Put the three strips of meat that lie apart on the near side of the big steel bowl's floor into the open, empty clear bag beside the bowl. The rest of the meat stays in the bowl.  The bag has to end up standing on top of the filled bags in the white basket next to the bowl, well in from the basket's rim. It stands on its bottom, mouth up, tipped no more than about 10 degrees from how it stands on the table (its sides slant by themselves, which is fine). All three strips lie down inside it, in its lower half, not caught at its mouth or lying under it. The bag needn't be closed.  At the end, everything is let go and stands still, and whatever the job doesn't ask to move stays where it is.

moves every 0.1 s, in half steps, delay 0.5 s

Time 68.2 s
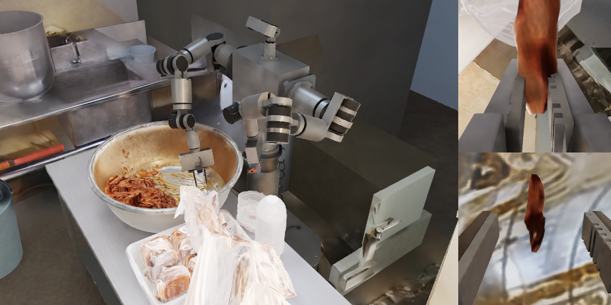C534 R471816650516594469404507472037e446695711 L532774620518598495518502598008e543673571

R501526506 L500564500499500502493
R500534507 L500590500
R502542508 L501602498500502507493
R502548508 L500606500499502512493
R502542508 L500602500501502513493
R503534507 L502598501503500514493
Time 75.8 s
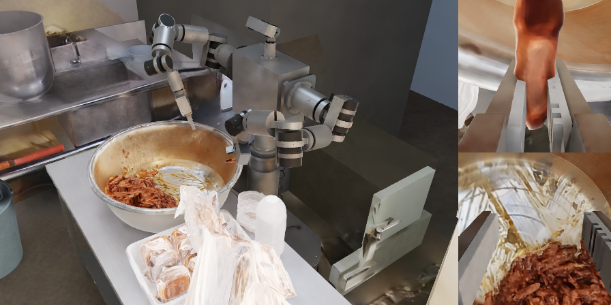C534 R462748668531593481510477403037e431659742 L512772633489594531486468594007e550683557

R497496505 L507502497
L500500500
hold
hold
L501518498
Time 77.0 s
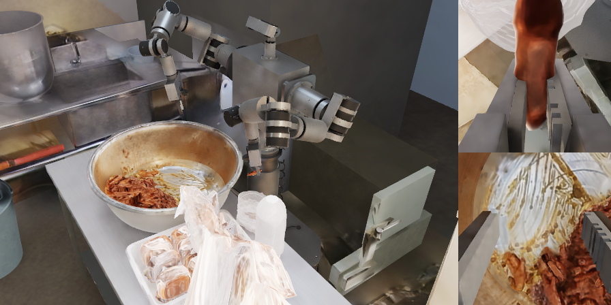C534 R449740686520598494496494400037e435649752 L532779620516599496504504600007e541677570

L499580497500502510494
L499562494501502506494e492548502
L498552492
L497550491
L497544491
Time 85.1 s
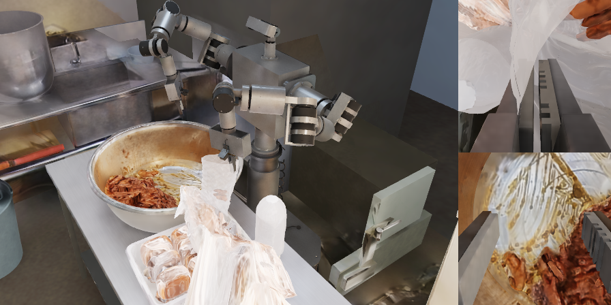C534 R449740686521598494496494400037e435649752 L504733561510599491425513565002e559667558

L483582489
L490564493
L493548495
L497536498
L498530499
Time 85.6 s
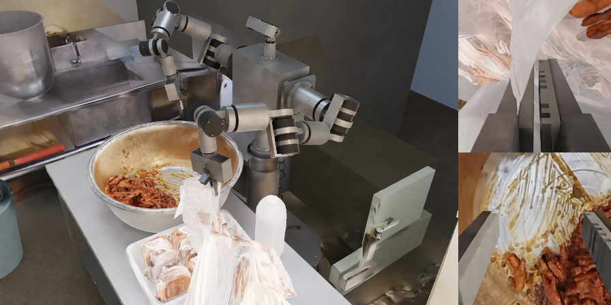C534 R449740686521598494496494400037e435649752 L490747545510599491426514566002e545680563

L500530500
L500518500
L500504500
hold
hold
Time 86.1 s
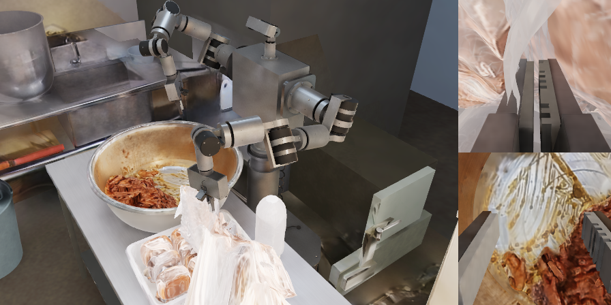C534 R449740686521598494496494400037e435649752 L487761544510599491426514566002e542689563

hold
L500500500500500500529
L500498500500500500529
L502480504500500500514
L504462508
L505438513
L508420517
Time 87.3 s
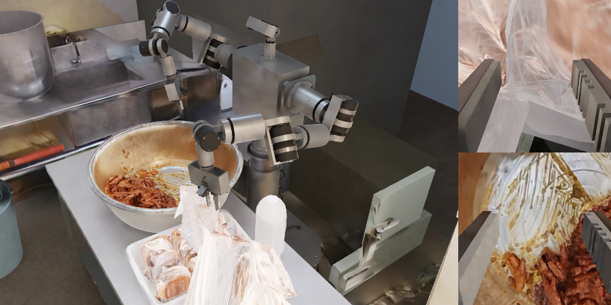C534 R449740686521598494496494400037e435649752 L488755545511599491426514566031e545684561

L594446508486500520500
L567462505491502513500
L545474502493500510500
L523488501
L504494501
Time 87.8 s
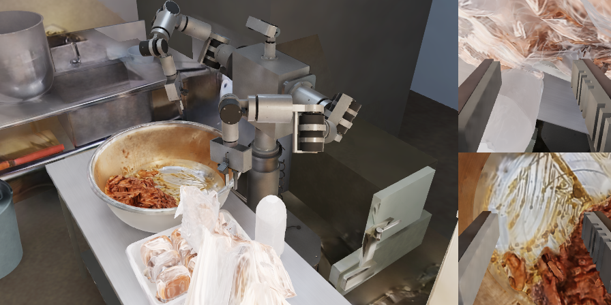C534 R449740686521598494496494400037e435649752 L506736550500599484425511565031e567667551

hold
hold
hold
hold
hold
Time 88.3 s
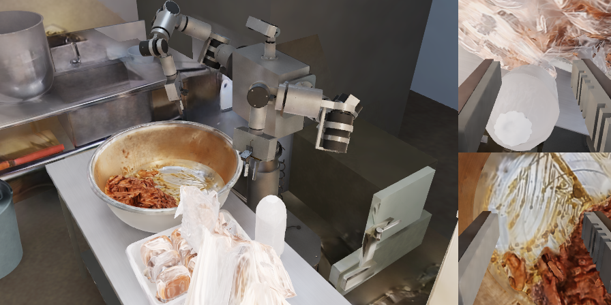C534 R449740686521598494496494400037e435649752 L519729551490597477424508564031e586663545

hold
hold
hold
hold
hold
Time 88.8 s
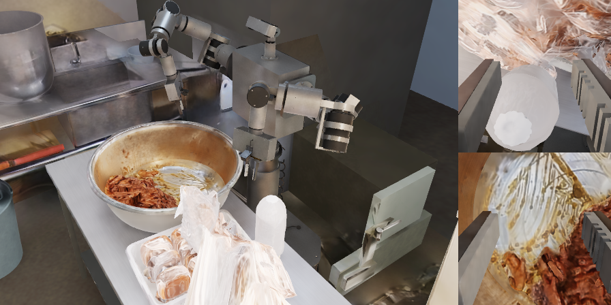C534 R449740686521598494496494400037e435649752 L519729551490597477424508565031e586663545

hold
hold
hold
hold
hold
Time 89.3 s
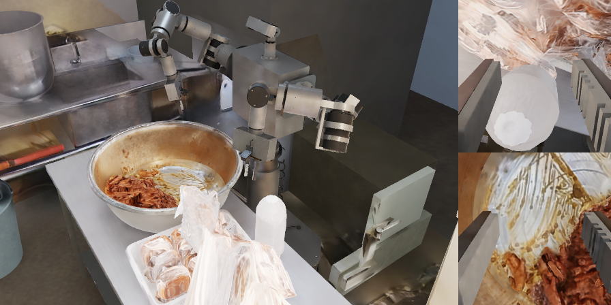C534 R449740686521598494496494400037e435649752 L519729551490597477424508564031e586663545

done
